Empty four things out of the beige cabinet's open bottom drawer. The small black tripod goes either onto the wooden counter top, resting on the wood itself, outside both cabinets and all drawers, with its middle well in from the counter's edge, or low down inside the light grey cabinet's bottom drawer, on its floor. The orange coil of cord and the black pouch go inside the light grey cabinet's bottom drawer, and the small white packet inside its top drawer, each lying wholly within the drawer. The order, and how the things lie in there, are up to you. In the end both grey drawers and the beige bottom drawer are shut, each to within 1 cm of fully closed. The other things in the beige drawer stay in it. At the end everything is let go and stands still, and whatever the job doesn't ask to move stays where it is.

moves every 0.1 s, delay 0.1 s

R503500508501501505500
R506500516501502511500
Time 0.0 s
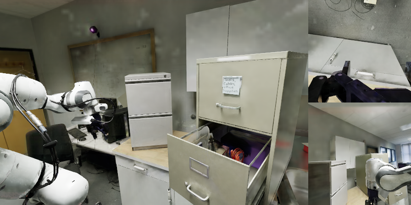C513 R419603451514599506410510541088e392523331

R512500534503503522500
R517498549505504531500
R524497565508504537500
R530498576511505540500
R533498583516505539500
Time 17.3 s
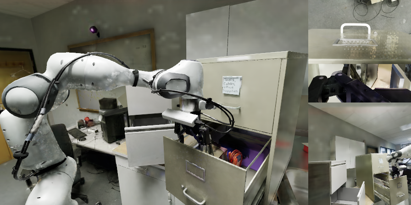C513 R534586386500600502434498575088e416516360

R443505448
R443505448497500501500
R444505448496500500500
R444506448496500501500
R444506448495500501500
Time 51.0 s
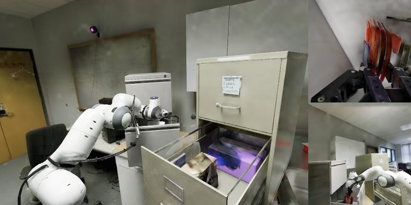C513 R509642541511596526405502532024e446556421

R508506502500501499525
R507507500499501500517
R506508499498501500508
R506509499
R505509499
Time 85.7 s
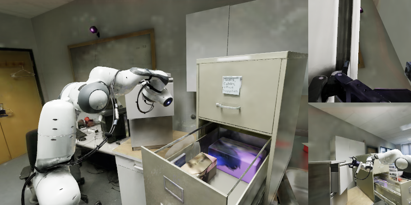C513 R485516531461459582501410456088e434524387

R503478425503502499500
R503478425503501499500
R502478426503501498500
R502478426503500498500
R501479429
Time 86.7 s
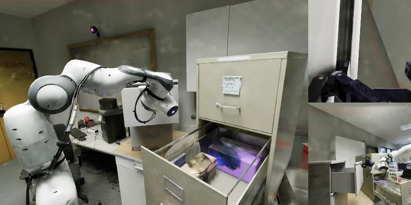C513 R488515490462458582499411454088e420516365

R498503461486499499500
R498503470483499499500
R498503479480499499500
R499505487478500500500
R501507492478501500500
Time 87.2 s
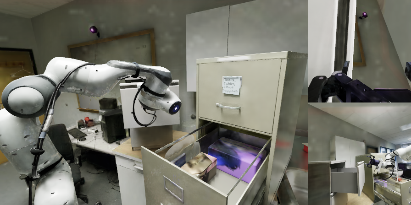C513 R487516477460471587499405468088e412515359

R504506494479501499500
R506503498484501499500
R508501501489502499500
R509501504493502499500
R509502505494502499500
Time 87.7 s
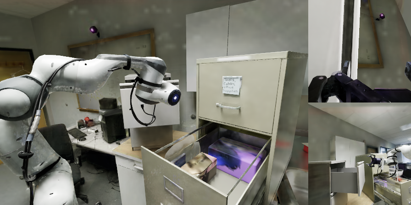C513 R486518473460485590499401483088e408515356

R509501505495501499500
R509501505495501499500
R508499505496501500500
R507499505
R505500504
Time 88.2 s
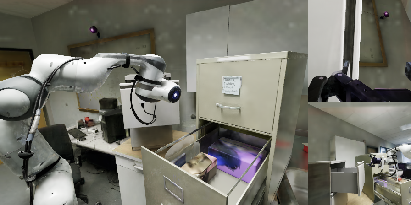C513 R487518474461489592498401487088e408515356

R503502504
R501502503
R500502502
hold
R498499500
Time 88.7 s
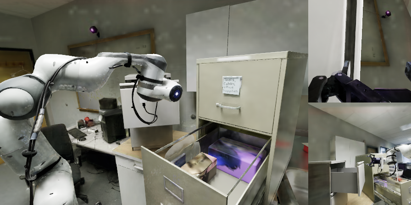C513 R488518475461490592498401489088e409515357

R498498499
R498498499
R498499499
R498499499
R498499499
R498499499
R498499499
R503507491497500497460
R509514483493500495460
R520528467487500491460
R530537453482500488465
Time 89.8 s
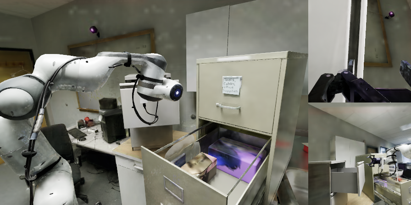C513 R489521473461495592495400493071e409515356

R537545441479500487475
R542550435477499486484
R544555435477499487493
R545557436478498488500
R545559437479497489500
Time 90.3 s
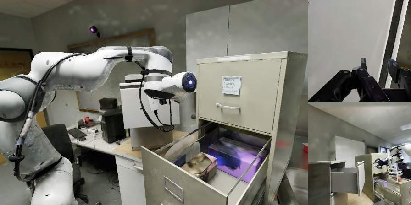C513 R502538452466527590479405521041e411515356

R545559437479497490500
R545559436479497491500
R544559436479497491500
R543558435478496491500
R543558435477496491500
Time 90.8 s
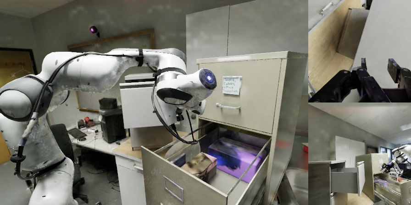C513 R518560428473556579468418547041e419516358

R543559435476496491500
R545561436475496491500
R544563438476494492500
R543565439476493493500
R541569442477492494500
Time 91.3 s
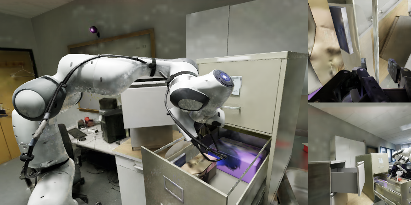C513 R533582405479580556459440569041e429517360

R539573445478491495500
R530572457482491497500
R522571468486492498500
R513558482491493499500
R504547491495495500500
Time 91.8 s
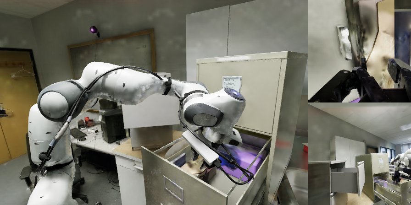C513 R545607389481592534450461578041e440521364

R498529496497496500500
R496516498499497500500
R495507498499497500500
R495505497500497500500
R495505497
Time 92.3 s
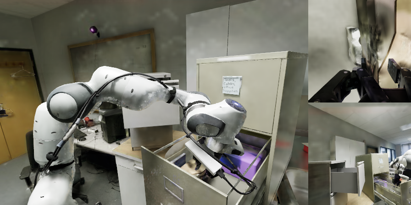C513 R546615388480593530449464578041e443522365

R495505497
R496504497
R497503498
R498502498
hold
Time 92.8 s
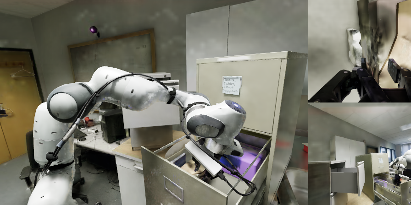C513 R545616388479593530447464577041e443522365

hold
hold
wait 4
R498509497500502500500
R496519496501503501500
R494530495501504501500
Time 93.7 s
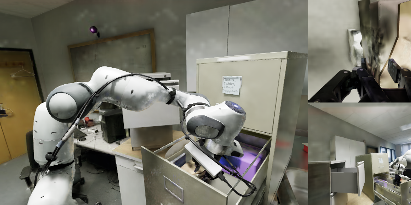C513 R545617387479593530447464577041e443522365

R494536495502504501500
R495535499503503501500
R497533503503502501500
R500530506504502502500
R502529507504502502500
